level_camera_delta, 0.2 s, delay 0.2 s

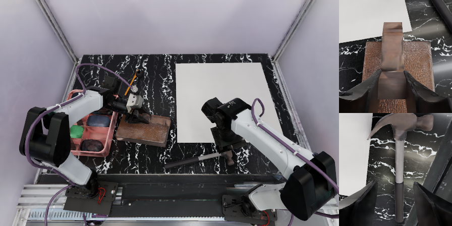R 184 727 287, 30 95 9, 21 2 -98, 48. L -102 729 405, 92 38 -13, -16 5 -99, 29. Camera 852, -1 86 51, 100 1 0

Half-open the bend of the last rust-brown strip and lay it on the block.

R504501497499500496501 L503511493494501492471
